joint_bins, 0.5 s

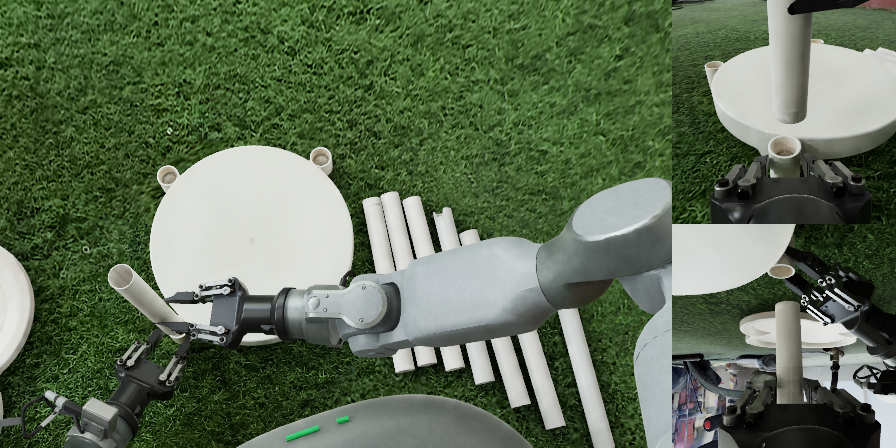R joints -10 68 -85 73 -124 -28 -5, 398 173 178, 33 90 -30, -94 35 2, 28. L joints 71 -68 -18 -62 -5 -14 28, 403 178 25, 67 -53 -52, -62 -78 0, 35. Camera 119 8 1248, 30 -8 -95, -26 -96 0

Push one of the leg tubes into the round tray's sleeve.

112 134 144 108 115 124 140 0 128 128 128 128 128 128 128 0
